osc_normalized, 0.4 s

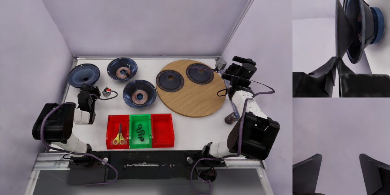R 425 -514 272, 90 -38 -23, 20 -12 97, 70. L 403 368 135, 97 16 -17, -16 -6 -99, 2. Camera -112 10 856, 51 -1 -86, -1 -100 0

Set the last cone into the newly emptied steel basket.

[0.000, 0.000, 0.000, 0.000, 0.000, 0.000, -0.62, 0.001, -0.001, -0.069, 0.003, -0.001, 0.001, 1.00]
